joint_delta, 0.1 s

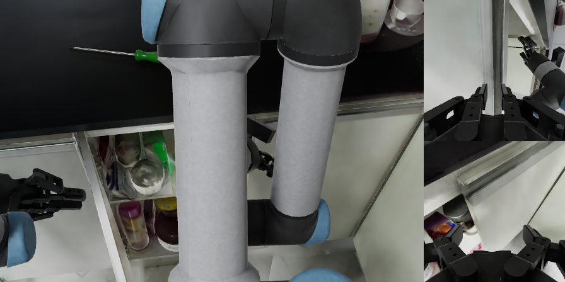R joints -195 -49 154 -234 -115 28, 391 -289 -107, 44 -55 -71, -79 -62 -1, 85. L joints -187 -66 145 -176 -151 -12, 346 87 -37, -5 -88 -47, 4 -48 88, 20. Camera -114 -32 696, 56 -17 -81, -29 -96 0

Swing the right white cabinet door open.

R491523489480502490500 L500500500500500500499
